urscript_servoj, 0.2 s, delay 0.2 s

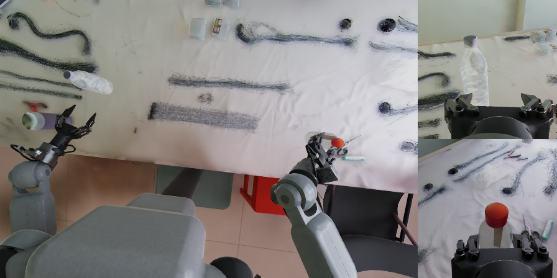R joints 47 -26 -110 134 103 5 70, 307 -538 209, 46 -55 -70, -77 -64 0, 58. L joints 111 -65 -67 -119 -24 17 33, 327 382 178, 84 -24 -49, -27 -96 -1, 89. Camera 327 -165 927, -8 6 -99, 10 -99 -7
servoj([0.8264, -0.4479, -1.9169, 2.3311, 1.7890, 0.0836, 1.2135]) # right
rq_move(90) # right
servoj([1.9345, -1.1349, -1.1667, -2.0712, -0.4166, 0.2904, 0.5724]) # left
rq_move(0) # left

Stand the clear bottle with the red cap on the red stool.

servoj([0.5296, -0.8853, -1.8002, 2.4363, 1.6187, 0.0196, 0.9444]) # right
rq_move(207) # right
servoj([1.8120, -1.0938, -1.1157, -1.8250, -0.4225, 0.1284, 0.6202]) # left
